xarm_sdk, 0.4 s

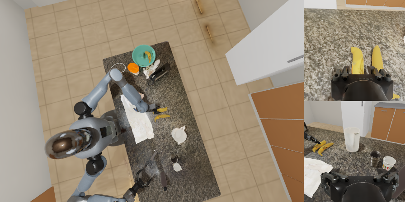R 301 -442 247, 75 32 -57, 39 -92 0, 103. L 579 44 43, 54 -20 -81, -16 -98 14, 51. Camera 476 8 1329, 3 12 -99, 96 -29 0
right.set_servo_cartesian([301.4, -441.9, 246.6, -179.7, -55.0, 23.0])
right.set_gripper_position(850)
left.set_servo_cartesian([579.2, 44.4, 43.4, 170.5, -34.4, -4.2])
left.set_gripper_position(421)

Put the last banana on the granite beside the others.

left.set_servo_cartesian([580.7, 46.2, 54.2, 170.5, -34.6, -3.8])
left.set_gripper_position(426)
